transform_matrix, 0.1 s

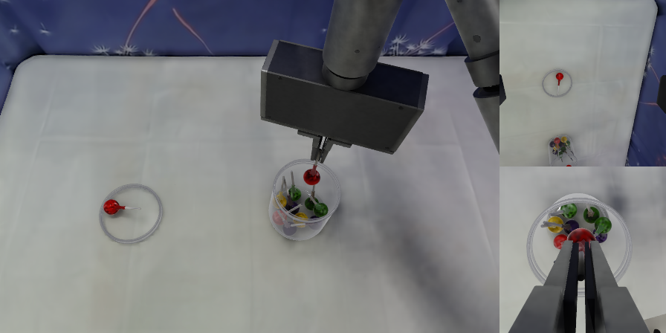R 510 -83 175, 0 -5 -100, -34 -94 4, 3. L 456 384 415, 28 -2 -96, 96 0 28, 80. Camera 279 29 601, 45 -4 -89, -3 -100 3
right matrix: 0.940 -0.342 -0.001 0.510 -0.342 -0.939 -0.046 -0.083 0.015 0.044 -0.999 0.175; gripper: 0.003
left matrix: 0.001 0.960 0.281 0.456 1.000 0.004 -0.018 0.384 -0.018 0.281 -0.960 0.415; gripper: 0.080

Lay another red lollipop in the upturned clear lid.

right matrix: 0.941 -0.338 0.003 0.512 -0.338 -0.940 -0.042 -0.081 0.017 0.039 -0.999 0.195; gripper: 0.000
left matrix: 0.001 0.960 0.280 0.454 1.000 0.004 -0.017 0.384 -0.017 0.280 -0.960 0.414
